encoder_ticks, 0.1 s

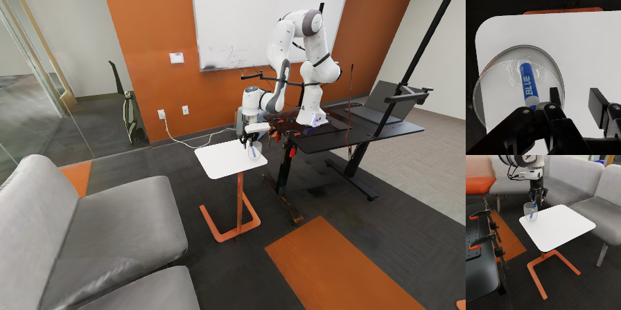R joints 9 30 3 -132 -6 163 104, 499 113 112, 0 1 -100, 100 5 0, 34. Camera 884 961 691, -26 -78 -57, -95 32 0
2152,2391,2079,541,1974,3900,3227,34

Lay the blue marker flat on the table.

2221,2303,2031,504,1928,3834,3295,34
